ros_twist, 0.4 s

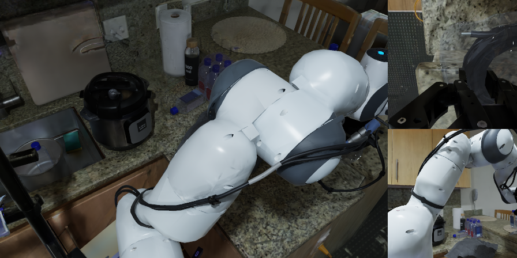R 690 -144 356, 14 -7 -99, 25 97 -3, 26. Camera -139 -229 1093, 53 47 -70, 66 -75 0

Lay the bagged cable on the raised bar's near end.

twist: {linear: {x: 0.086, y: -0.081, z: -0.002}, angular: {x: 0.01, y: -0.01, z: -0.08}}
gripper: {position: 0.000}
